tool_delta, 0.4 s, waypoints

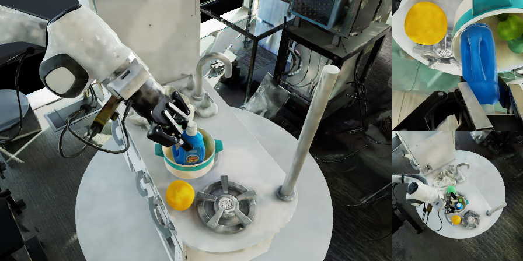R -13 528 474, 65 73 -21, 27 3 96, 40. Camera 661, 0 72 69, 100 0 0

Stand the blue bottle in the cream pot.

R518504515497498501532
